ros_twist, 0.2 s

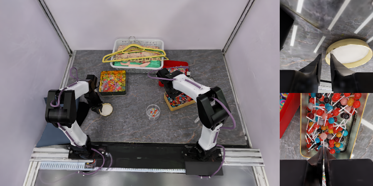R 324 -172 82, 32 -39 -86, -86 -51 -8, 1. L 250 281 19, 0 0 -100, 45 -89 -1, 15. Camera -182 -24 989, 50 5 -87, 3 -100 -4

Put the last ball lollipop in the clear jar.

right_twist: {linear: {x: -0.009, y: -0.005, z: 0.077}, angular: {x: 0.13, y: -0.16, z: 0.01}}
right_gripper: {position: 0.000}
left_twist: {linear: {x: 0.000, y: 0.000, z: 0.000}, angular: {x: 0.00, y: 0.00, z: 0.00}}
left_gripper: {position: 0.015}
